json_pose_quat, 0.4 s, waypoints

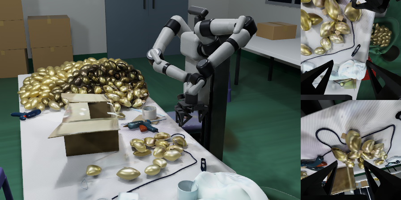R 225 290 117, 40 5 -92, 21 97 15, 71. L 247 458 195, 0 2 -100, -100 -1 0, 89. Camera 910 1764 828, -32 -88 -34, -94 34 0
{"right": {"position": [0.225, 0.290, 0.117], "rotation": [0.199, 0.120, 0.971, 0.052], "gripper": 0.071}, "left": {"position": [0.247, 0.458, 0.195], "rotation": [0.008, -0.710, 0.705, 0.006], "gripper": 0.089}}

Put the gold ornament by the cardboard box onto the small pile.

{"right": {"position": [0.226, 0.292, 0.118], "rotation": [0.202, 0.119, 0.970, 0.061]}}
